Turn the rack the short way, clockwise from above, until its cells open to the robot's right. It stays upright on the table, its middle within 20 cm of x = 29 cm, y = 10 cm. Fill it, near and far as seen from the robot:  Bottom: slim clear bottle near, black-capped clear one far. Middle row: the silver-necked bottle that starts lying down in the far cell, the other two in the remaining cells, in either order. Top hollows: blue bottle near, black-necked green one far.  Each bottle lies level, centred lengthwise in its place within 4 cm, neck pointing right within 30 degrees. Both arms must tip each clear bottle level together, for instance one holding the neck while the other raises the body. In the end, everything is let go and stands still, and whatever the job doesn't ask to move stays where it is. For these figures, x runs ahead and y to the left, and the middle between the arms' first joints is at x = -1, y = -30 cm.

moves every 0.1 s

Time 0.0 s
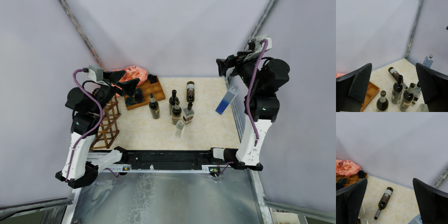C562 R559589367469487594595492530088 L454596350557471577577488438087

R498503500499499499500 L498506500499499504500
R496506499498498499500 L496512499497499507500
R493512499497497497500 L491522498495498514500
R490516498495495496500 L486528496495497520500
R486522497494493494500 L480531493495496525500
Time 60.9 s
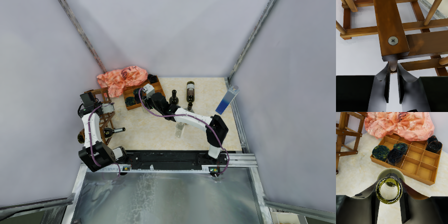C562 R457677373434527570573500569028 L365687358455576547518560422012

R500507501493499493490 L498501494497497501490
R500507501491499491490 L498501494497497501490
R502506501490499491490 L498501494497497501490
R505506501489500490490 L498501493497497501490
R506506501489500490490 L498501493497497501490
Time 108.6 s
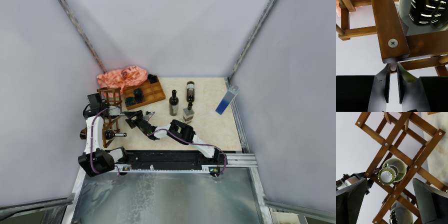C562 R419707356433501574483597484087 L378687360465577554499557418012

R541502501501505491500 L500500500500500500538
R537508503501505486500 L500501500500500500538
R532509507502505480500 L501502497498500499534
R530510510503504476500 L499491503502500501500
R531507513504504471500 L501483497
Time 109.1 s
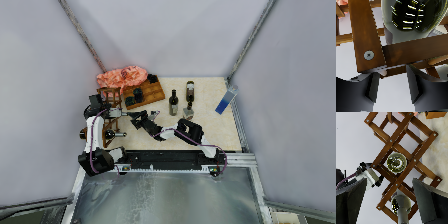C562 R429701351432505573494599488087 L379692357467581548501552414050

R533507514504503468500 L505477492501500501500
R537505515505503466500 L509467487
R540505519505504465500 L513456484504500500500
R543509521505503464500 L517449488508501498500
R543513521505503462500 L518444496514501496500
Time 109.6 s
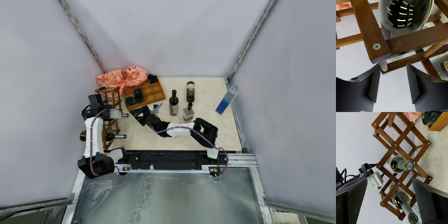C562 R438688351432515572519598497087 L383686350469584544504547412050

R544513520506501462500 L515446503518499492500
R544508521506500462500 L514450510521498488500
R545500522507499464500 L512452514524497485500
R547493524508499466500 L511450517525496483500
R540502521506501472500 L506455516523497488500
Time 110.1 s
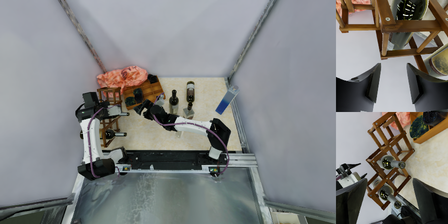C562 R450679355434527570547588510087 L388677350480583552518556419050

R541504520505500472500 L506454518523497488508
R542505520505499471500 L507455519523497487508
R537509520504500474500 L505456519522498489507
R542499521506500475500 L505452521523497488506
R544495521506499474500 L506452521524497487506
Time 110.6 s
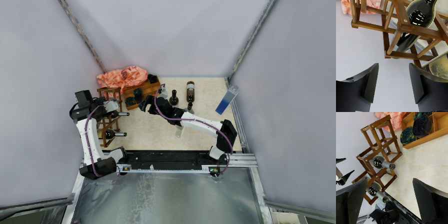C562 R459673357436535569563575520087 L389670351489579561534560428061

R539500519505500477500 L504455520522498490500
R543496521506500476500 L505452521523498489505
R546498520506499474500 L505450521524498488505
R540503518504500476500 L504452521523498491500
R544499521505499476500 L504449521524498489506
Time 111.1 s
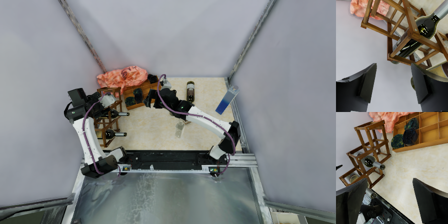C562 R469665362439539568574560531087 L391664353497573568550560438069

R548500520505498474500 L505446522525498488505
R552498523506496472500 L504439524528496486508
R555496525508496471500 L504436524529496485505
R554501524507495471500 L505435525530497484509
R553509522506495470500 L504433525530497484506
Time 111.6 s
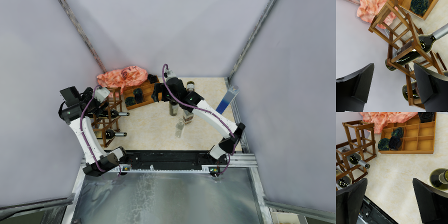C562 R482656368442544569581539544087 L392656356505562578570553453080

R551516522504495471500 L504431525530497485508
R549521523504495471500 L505430524530497485505
R546528523502495472500 L504429523530498485500
R543533524501495472500 L503428522530498485500
R539538524498497474500 L503426521530498486500
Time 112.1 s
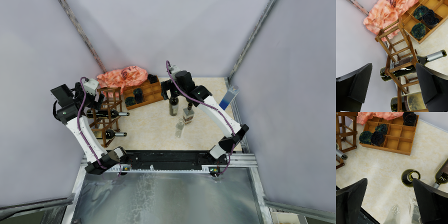C562 R496655373446550568582515555087 L392646360510547588588538470086

R535541524497498476500 L504425519530498486500
R529542522495500479500 L504424517530498487500
R525542519494501482500 L503423515530498487500
R520536515493503486500 L503422514529499488500
R517531512494504489500 L503423512528500489500
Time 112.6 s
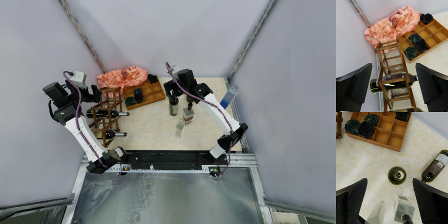C562 R501659377449555566581503559087 L391635364512529595597515484086

R515530511493505490500 L503429509526501494500
R514529511493505491500 L503434507524501497500
R514529511493505491500 L504438505522501499500
R514529511493506491500 L503441503521501501500
R513526510494505492500 L502444502520501503500
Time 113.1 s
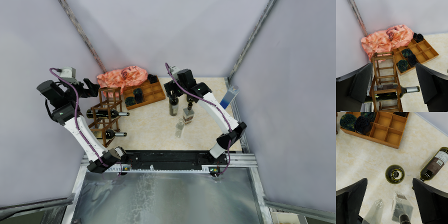C562 R502664379452560564581502558087 L390627366511516598599499489086

R510517506496504494500 L502446501519501504500
R507505503499503497500 L502447501519501504500
R505498501 L502449500518501504500
R502496501 L501451500517501506500
R501495501 L501454499516501507500
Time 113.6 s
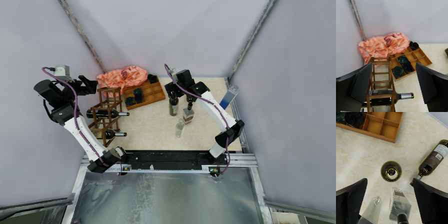C562 R505668379457564563583500556087 L390622367510510599599490491086

R500495500 L502457499515501509500
R500495500 L502459498514501511500
R499495500 L502460498514501512500
R499495500 L502461498514501512500
R499496500 L502461498514501513500
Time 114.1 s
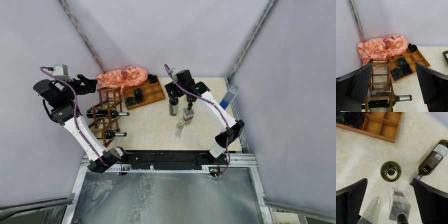C562 R505668380457564564583500556087 L390621367510508599599488491086

R499496500 L502463497513501512500
R499496500 L502468497511501511500
R500496500 L502475497509501509500
R499497500 L502484498506501506500
R500497500 L501492499503500504500
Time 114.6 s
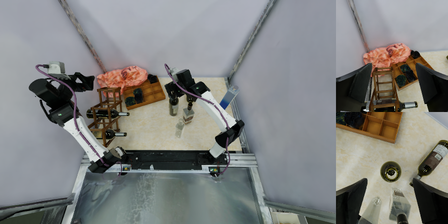C562 R505667380457564564583500556087 L390612366511498599599498489086

R500498499 L500497499
R500498500
R500498500 L499502500
R500498500 L499502500
R500498500 L499502500
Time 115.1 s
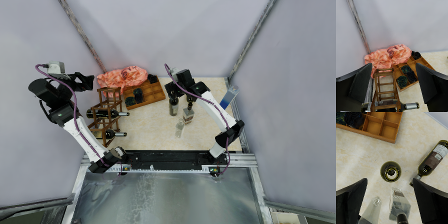C562 R505667380457564564583500556087 L391611366511497599599500489086

R500498499 L499502500
L499502500
L499502500
L500502500
R499502500 L500502500
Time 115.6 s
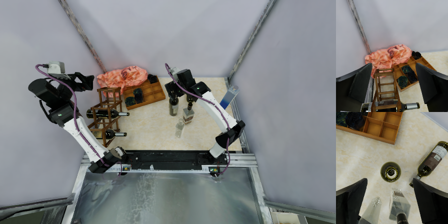C562 R505666380457563565583500556087 L391611366511497599599500489086

R499503500 L500503500
R499503500 L500503500
R499503500 L500502501
R499503500
R499503500
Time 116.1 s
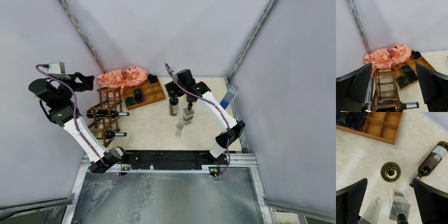C562 R505666380457563565583500556087 L391612366511498599599499489086

R500503500
R500503500
R498509503
R496516506500500501500
R494525509
R493532511
R493531511
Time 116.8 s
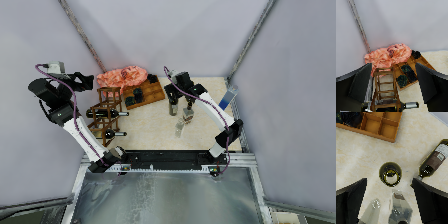C562 R504674381457564564583500556087 L390612366511498599599499489086

R493530512
R495530509500500502500
R497527506499500501500
R497516505
R497509503
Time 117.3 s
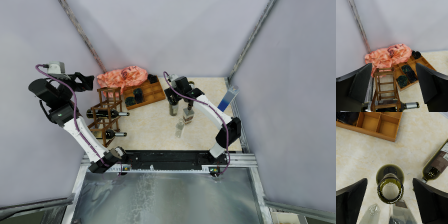C562 R503683383457564564583500555087 L390612366511498599599499489086

R497505502
R498506501
R499508500498500500460
R499508500498500500460
R500508500498500500460
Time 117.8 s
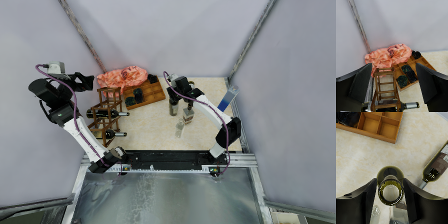C562 R503683383457563564583501556047 L390612366511498599599499489086

R500507500498500500460
R500505501499500500460
R499503501499500500470
R500503501499501499473
R500503501499501499473
R500503501499500499473
R502498498498500498490
R504494495497500497490
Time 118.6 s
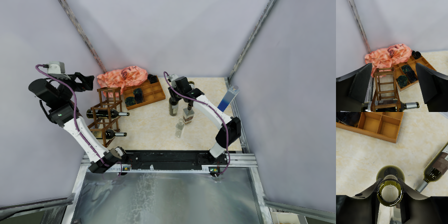C562 R503683383456564563583502556028 L390612366511498599599499489086

R504484495497500497490
R504474494497500498490
R503464495499500499490
R502453497503500502490
R499447501506500504490
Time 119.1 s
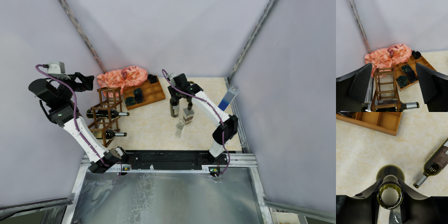C562 R504682382460572557583501556028 L390612366511498599599499489086

R497442504510500507490
R495447506511500508490
R495455506511500507490
R497461504510500506490
R497463504509500506490
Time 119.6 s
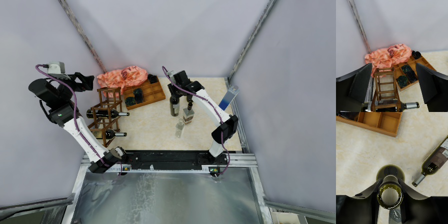C562 R504678382460571558583502556028 L390612366511498599599499489086

R496462505510500507490
R495461506511500507490
R495462506511500507490
R496468504509500506490
R498476503507501505490
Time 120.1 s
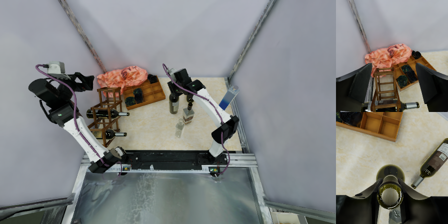C562 R503673384458568560583502556028 L390612366511498599599499489086

R500482501506501504490
R501486500504501503490
R502489499503501502490
R502494499
hold
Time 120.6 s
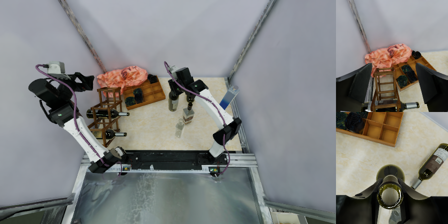C562 R503668384456563564583502555028 L390612366511498599599499489086

R500504501
R499505501
R499505501
R499505501
R499505501
R499505501
R499505501
R499505501
R499505501
R496501500498501503490
R493498499497502506490
R485490499494504513490
R478483500493506519490
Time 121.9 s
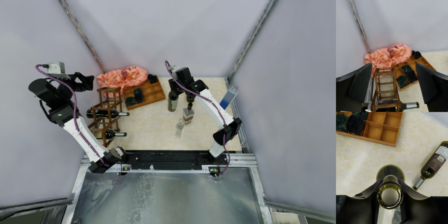C562 R503667384456562565586507551028 L390612366511498599599499489086

R474479501493506521490
R473480500493505521490
R473483500494504520490
R472485500494503519490
R466481501493503522490
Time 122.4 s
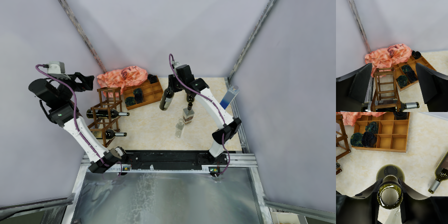C562 R498661384452557566587526541028 L390612366511498599599499489086

R459475501493503526490
R453470501493504529490
R450467500493504532490
R449465499493505533490
R449464500493505534490
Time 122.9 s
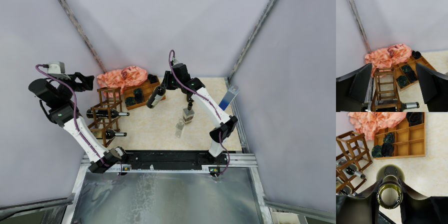C562 R486656385445549568581550530028 L390612366511498599599499489086

R449464501493505534490
R449462502493505534490
R448462503493506535490
R449460503493506536490
R448460503493507537490
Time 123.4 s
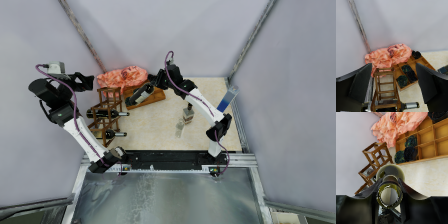C562 R473653386439540568567571519028 L390612366511498599599499489086

R449459503493508537490
R447460502492508538490
R446461502492508538490
R445464501492508538490
R445465500493508538490
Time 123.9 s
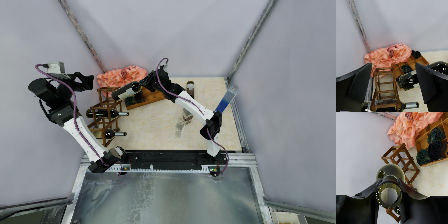C562 R454654386437530571545589502028 L390612366511498599599499489086

R457464500495507533490
R459466499496506531490
R460468498496505530490
R459468499497506530490
R456472496497505529490
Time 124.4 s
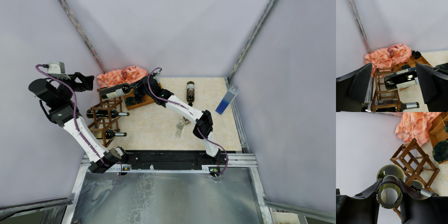C562 R439659385438526574530595491028 L390612366511498599599499489086

R455476493497503527490
R458477492497502526490
R469471494499502524490
R474467496500502523490
R479462497501502522490
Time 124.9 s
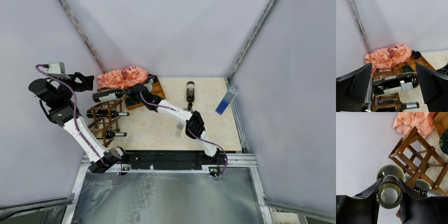C562 R427669382437527573524596485028 L390612366511498599599499489086

R480457498502502523490
R481458497502502522490
R482459495502501521490
R485459495502500520490
R486460495502500520490
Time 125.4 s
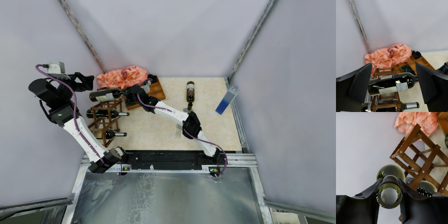C562 R422670382438526574520597483028 L390612366511498599599499489086

R487460496502500519490
R486459496502500519490
R486459495502500520490
R487459494502500519490
R489459494502500519490
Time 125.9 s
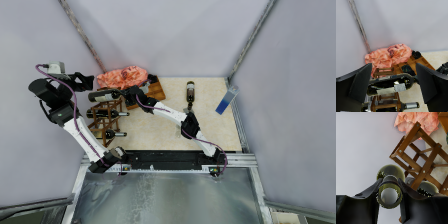C562 R420672382438525574519597483028 L390612366511498599599499489086

R490458495502500518490
R492457496502500518490
R493456498503500518490
R494456497502500518490
R494457497502500518490
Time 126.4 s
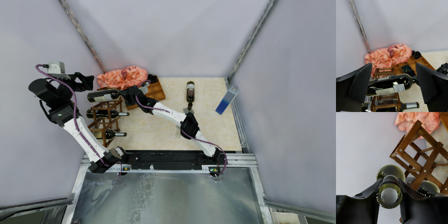C562 R419671381438524574517597483028 L390612366511498599599499489086

R494458497503500517490
R495463497503499515490
R497473498503499511490
R498484499502499507490
R500492501501500503490
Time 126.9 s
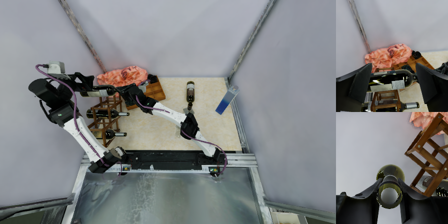C562 R417662381435514575504599484028 L390612366511498599599499489086

R501497501
R501498501
R501498501
R501498501
R501498501
R501498501
R501498501
R501498501
R501498501
R501498501
R501498501
R498504501502500502490
R496509501502500504490
R492521501502500505490
R489533501502500505490
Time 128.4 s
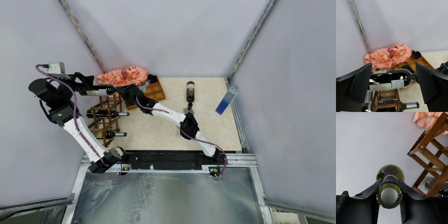C562 R416663381435510575500599486028 L390612366511498599599499489086

R487543500501500505490
R486548500500500505490
R484556499499500504490
R483562497
R487550495
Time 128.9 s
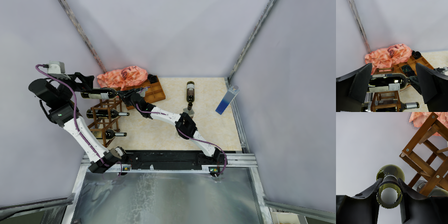C562 R412676383435506576495599488028 L390612366511498599599499489086

R490543494497500499490
R494536494
R496529495
R498530496498500500490
R498529497
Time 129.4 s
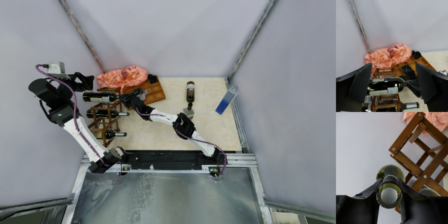C562 R411683382434506575496599488028 L390612366511498599599499489086

R498529497497500498490
R497527497497500498490
R497526497497500498490
R497525497497500498540
R498525497497500498540
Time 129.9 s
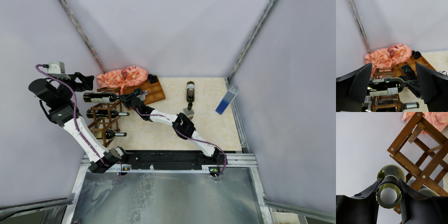C562 R411682382434503575491599489047 L390612366511498599599499489086

R498524497497500498540
R497541497496500489523
R497549498495500485519
R497549498495500484513
R496544498495500485500
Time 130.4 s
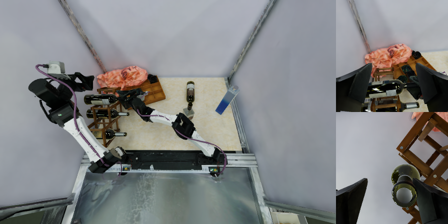C562 R411680381434499575485598489087 L390612366511498599599499489086

R497539499496500486500
R497532499497500488500
R499527501497500489500
R500525503497500490500
R501521504497501492500
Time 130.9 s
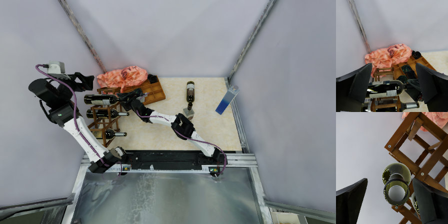C562 R410687380434505575493599487087 L390612366511498599599499489086

R501510503499500496500
R501497503501500501500
R509492500
R517490497501500503500
R530492493
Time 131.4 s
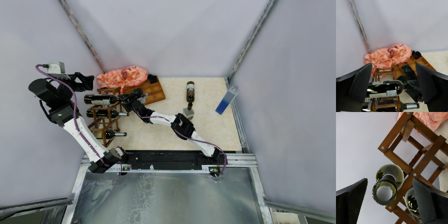C562 R412692380435508576495599486087 L390612366511498599599499489086

R539489488
R541483485501499499500
R541478486502498498500
R532480490502498497500
R532482489502498492500
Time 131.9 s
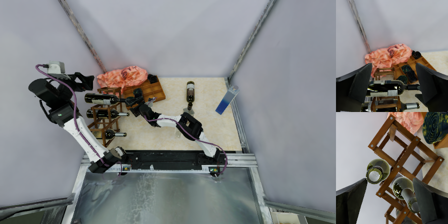C562 R424696374435514575503599484088 L390612366511498599599499489086

R536484491502498486500
R545482489503498480500
R551472489504498479500
R539466494504498487500
R539466492505498486500
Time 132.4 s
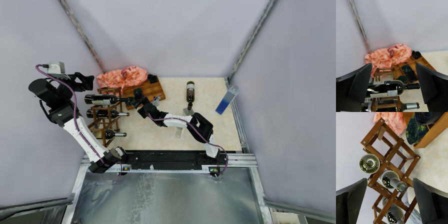C562 R438694369438529573527595486088 L390612366511498599599499489086

R541473491504498483500
R536485492502498485500
R541481491503499484500
R545477491504499483500
R539481493503500486500
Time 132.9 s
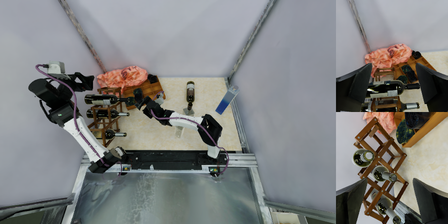C562 R448691364442540571548587490088 L390612366511498599599499489086

R544477493504500484500
R547477493505500483500
R541482495504501485500
R545478494505501485500
R548477493505501483500
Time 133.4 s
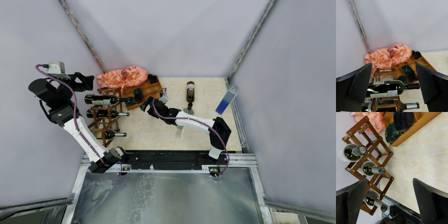C562 R460687359449549570565576494088 L390612366511498599599499489086

R541480495505501486500
R545476493505501485500
R547472492506500484500
R540473494505501487500
R543469493506501487500
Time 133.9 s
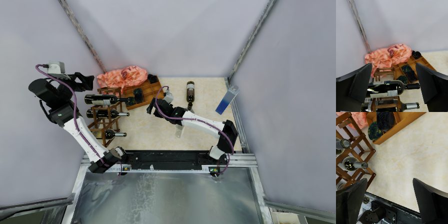C562 R473685355458557570580560498088 L390612366511498599599499489086

R545468491507500485500
R539474492506501488500
R543472491506500486500
R546473488507500485500
R539475490506500487500
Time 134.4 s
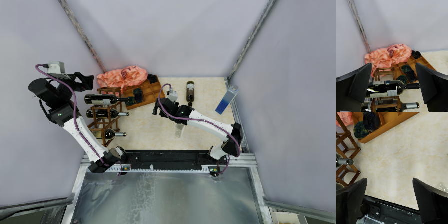C562 R485681352468562572590543502088 L390612366511498599599499489086

R542474487506500486500
R544473485506500485500
R537477488506500488500
R541478485506500486500
R543479485506501486500
